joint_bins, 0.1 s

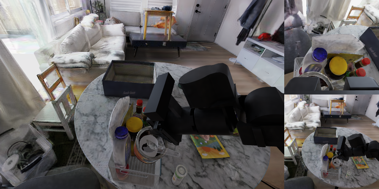R joints 22 140 149 -46 1 -18, 581 221 207, 74 29 -60, 52 -81 25, 9. Camera 439 399 516, 59 -51 -63, -62 -78 6

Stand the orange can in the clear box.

128 131 128 129 129 128 0
